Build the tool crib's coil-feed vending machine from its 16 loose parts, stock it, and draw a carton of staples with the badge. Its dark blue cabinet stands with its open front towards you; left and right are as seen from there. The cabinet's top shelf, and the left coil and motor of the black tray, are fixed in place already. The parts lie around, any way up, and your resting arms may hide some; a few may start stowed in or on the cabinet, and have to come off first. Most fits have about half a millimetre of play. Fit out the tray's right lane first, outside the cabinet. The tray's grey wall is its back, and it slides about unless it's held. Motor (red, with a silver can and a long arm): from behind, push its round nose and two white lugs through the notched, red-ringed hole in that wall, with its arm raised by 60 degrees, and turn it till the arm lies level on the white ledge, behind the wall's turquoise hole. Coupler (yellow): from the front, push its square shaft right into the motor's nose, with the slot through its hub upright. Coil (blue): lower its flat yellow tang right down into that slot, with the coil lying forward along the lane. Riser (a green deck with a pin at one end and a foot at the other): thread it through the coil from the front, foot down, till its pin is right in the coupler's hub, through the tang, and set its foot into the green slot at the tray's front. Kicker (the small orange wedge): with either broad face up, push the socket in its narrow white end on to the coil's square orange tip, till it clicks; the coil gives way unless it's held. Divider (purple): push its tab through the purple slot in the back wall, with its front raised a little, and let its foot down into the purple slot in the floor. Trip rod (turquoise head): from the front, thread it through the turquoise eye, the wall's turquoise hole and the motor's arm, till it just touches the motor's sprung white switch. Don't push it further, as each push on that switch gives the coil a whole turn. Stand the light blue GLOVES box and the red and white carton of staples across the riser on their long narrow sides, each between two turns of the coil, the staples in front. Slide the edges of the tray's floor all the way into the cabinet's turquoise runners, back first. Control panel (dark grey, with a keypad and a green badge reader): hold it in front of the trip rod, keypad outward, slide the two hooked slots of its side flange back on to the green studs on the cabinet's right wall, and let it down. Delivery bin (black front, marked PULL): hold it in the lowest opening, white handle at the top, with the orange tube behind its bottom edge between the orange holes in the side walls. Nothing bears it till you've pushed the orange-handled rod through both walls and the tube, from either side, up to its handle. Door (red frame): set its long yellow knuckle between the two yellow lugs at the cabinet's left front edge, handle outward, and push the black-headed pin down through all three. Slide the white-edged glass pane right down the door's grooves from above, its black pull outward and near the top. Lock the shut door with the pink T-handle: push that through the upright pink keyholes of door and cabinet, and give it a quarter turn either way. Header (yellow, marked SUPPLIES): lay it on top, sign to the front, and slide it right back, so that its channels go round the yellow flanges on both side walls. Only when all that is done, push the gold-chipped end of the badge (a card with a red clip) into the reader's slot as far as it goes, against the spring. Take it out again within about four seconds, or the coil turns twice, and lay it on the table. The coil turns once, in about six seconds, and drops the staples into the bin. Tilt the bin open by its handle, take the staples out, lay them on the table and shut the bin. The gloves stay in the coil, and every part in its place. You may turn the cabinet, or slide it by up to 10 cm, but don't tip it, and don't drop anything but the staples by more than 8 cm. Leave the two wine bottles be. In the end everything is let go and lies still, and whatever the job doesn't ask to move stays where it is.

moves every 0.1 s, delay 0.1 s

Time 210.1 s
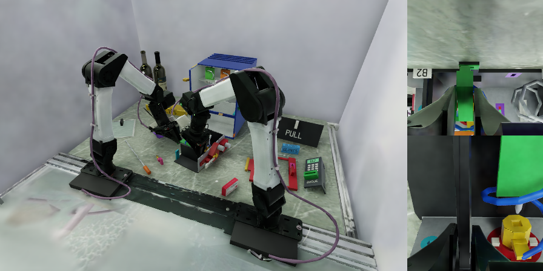C536 R495652424479597515556500583008 L472657452539589477556498583012

R499503500
R499503500
R499503500 L502501499
R499503500 L505501499
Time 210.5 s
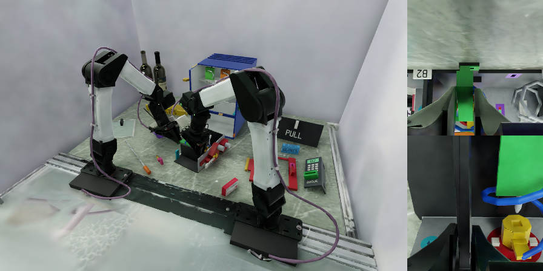C536 R495652424479597515556500583008 L472657452539589477556498583012

R499503500 L508500499499501501490
R499503500 L509500499
R499503500 L508500501
R499503500 L506500503
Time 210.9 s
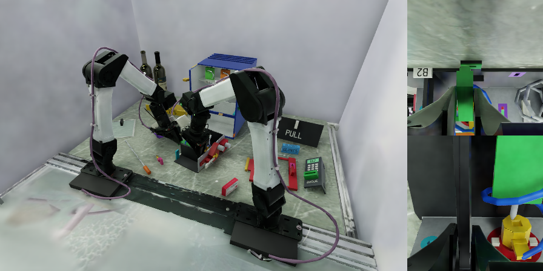C536 R495652424479597515556500583008 L474657450538589476557498582012

R499503500 L504500504
R499503500 L503501504
R499503500 L503501505
R499503500 L503501505
